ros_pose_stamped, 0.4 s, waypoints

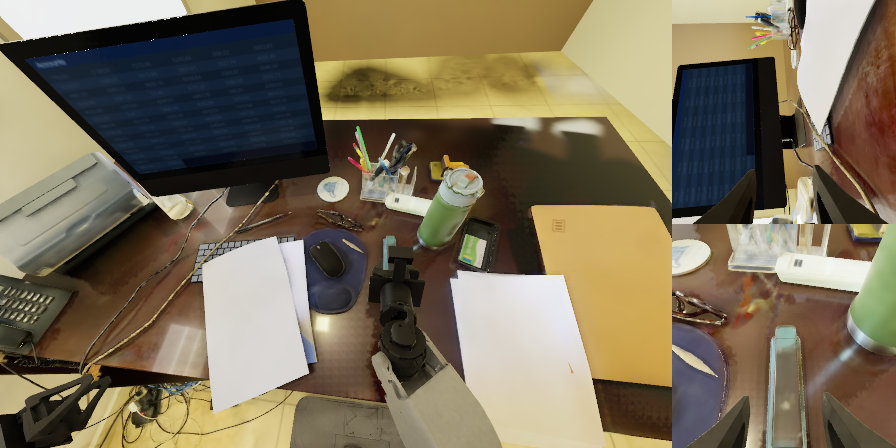R 507 -49 68, 87 -2 -50, -3 -100 0, 45. L 233 492 110, 80 -59 -10, -8 7 -99, 35. Camera 301 18 586, 51 12 -85, 9 -99 -8
right_pose: {position: {x: 0.5070, y: -0.0491, z: 0.0677}, orientation: {x: 0.866, y: -0.012, z: 0.500, w: 0.007}}
right_gripper: {position: 0.0445}
left_pose: {position: {x: 0.2333, y: 0.4925, z: 0.1104}, orientation: {x: -0.331, y: 0.665, z: -0.597, w: 0.303}}
left_gripper: {position: 0.0351}

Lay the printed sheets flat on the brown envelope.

right_pose: {position: {x: 0.4787, y: -0.0490, z: 0.1086}, orientation: {x: 0.865, y: -0.014, z: 0.501, w: 0.009}}
right_gripper: {position: 0.0292}
left_pose: {position: {x: 0.2334, y: 0.4925, z: 0.1105}, orientation: {x: -0.331, y: 0.665, z: -0.597, w: 0.303}}
left_gripper: {position: 0.0365}
